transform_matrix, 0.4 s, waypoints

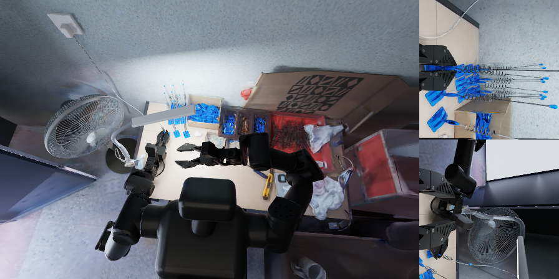R 259 126 302, 4 89 -46, 100 -4 0, 45. L 457 261 52, 94 -7 -34, -7 -100 0, 8. Camera 37 -10 1157, 34 1 -94, 6 -100 1
right matrix: 0.017 0.999 0.040 0.259 0.460 -0.043 0.887 0.126 0.888 0.004 -0.460 0.302; gripper: 0.045
left matrix: 0.341 -0.071 0.937 0.457 -0.025 -0.997 -0.066 0.261 0.940 -0.001 -0.342 0.052; gripper: 0.008

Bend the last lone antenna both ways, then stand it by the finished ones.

right matrix: 0.005 0.999 0.046 0.259 0.458 -0.043 0.888 0.126 0.889 0.017 -0.458 0.303
left matrix: 0.345 -0.085 0.935 0.469 -0.027 -0.996 -0.081 0.260 0.938 0.003 -0.346 0.048; gripper: 0.000
